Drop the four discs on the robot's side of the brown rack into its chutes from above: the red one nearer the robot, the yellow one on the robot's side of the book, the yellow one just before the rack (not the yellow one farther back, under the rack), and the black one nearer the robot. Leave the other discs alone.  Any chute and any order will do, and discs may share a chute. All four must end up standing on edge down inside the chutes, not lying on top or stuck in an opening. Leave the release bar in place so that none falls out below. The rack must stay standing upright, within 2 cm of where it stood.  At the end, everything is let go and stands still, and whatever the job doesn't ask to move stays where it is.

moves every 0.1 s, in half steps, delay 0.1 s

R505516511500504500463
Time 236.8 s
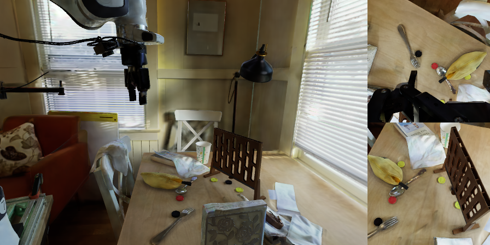C513 R464522411505600502446501584087e369433335

R508532525501510502463
R513546538503526503465
R515556548505538507475
R518560553507548508484
R522562554508552510494
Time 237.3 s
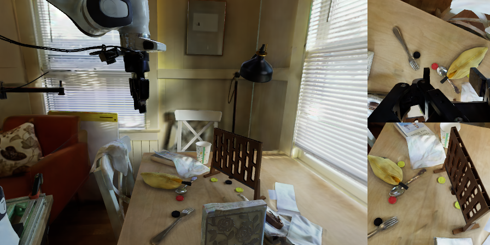C513 R465528415503600503457499590053e374432338

R525560557508554510500
R527560560508556510500
R528558564508556510500
R528558568508556510500
R530560572508556510500
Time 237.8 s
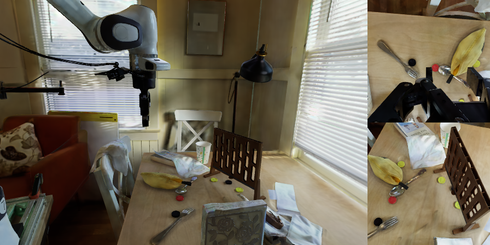C513 R468540424500600507488493599051e384430346

R530560574508556510500
R531562576509556511500
R531564576509556511500
R533564575509556511500
R533564575511556511500
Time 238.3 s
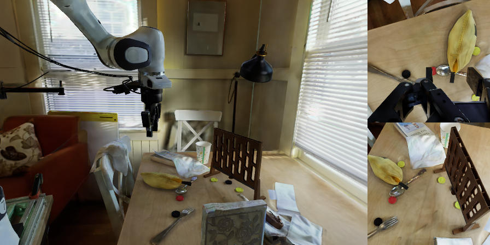C513 R472552435498599512523489597051e398431354

R533564575511556511500
R531566576509556511500
R531566576509556511500
R530566578509556511500
R530568578508556510500
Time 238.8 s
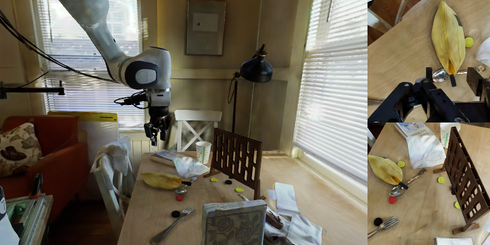C513 R476565446497598518555486582051e412436362

R530568578508556510500
R531568576508554510500
R533570571506554508500
R534568568506554508500
R534568568506554508500
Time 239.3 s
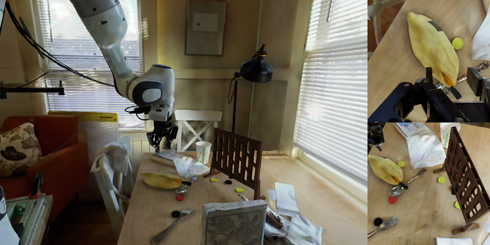C513 R479578458498597524580487558051e424443371

R534568566507554508500
R533566564507556508500
R532566562507556508500
R530564561507556508500
R529562560507556508500
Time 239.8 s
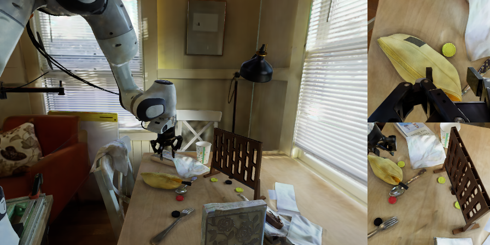C513 R483590467502596528596490528051e430452381

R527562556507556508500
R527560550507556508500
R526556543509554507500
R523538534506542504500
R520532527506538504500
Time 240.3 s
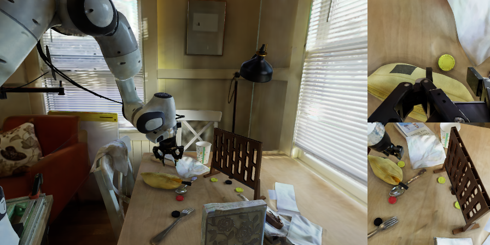C513 R485602475506595530600495495051e433461390

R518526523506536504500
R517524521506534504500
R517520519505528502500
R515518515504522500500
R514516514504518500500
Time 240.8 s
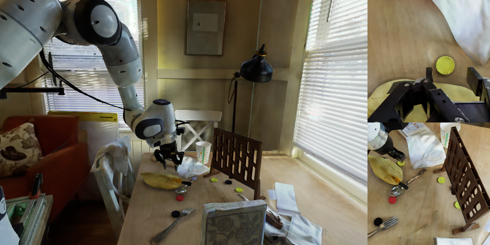C513 R486607477508595531597499477051e433466395

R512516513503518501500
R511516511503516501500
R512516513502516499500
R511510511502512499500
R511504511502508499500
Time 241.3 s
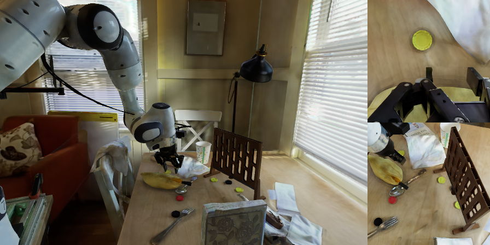C513 R487611477510594532595501469051e433468397

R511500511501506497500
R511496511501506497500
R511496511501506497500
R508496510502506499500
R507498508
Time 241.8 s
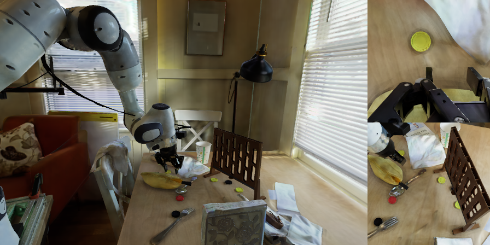C513 R487611477510594531595500467051e433469398

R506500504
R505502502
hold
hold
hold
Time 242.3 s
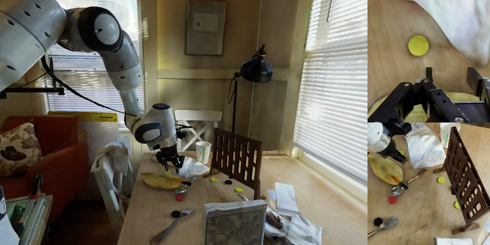C513 R488611478511594532594500466051e433470398

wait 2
R494498507506494498500
R490498513510490498500
R481500523521478498500
R474502526529468497500
R476504527535462496500
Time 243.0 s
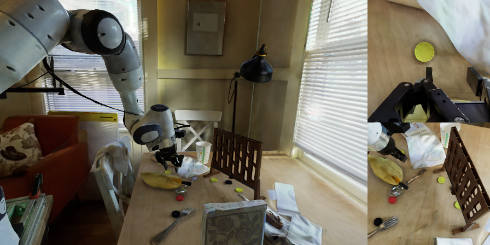C513 R486611482511592538595501470051e437472396

R479502528537460496500
R483504533541458494500
R485504537541460494500
R487500531532468493500
R491500532530474494500
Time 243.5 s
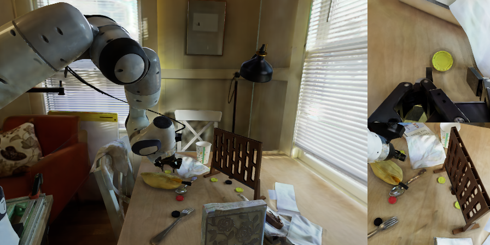C513 R482614486501582557600504492051e456484380

R493496535527476493500
R496492538526478494500
R500492532521482493500
R505492528519484494500
R504490524515488494500
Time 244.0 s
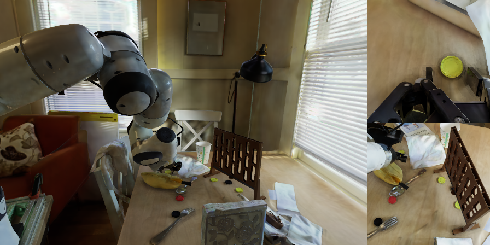C513 R480617489495575566600503504051e465496371

R504494520511490495500
R502496516509492496500
R501496513507492497500
R499496509506492498500
R500496506506494498500
